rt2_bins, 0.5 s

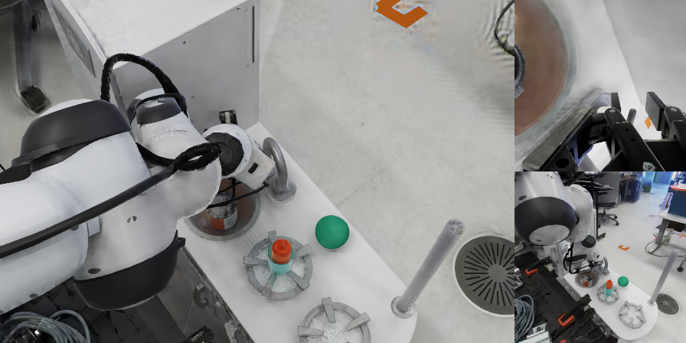R 644 261 63, 35 48 -80, 34 73 59, 31. Camera 290 -349 1124, 29 43 -86, 83 -56 0

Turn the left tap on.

0 121 112 129 112 115 149 162
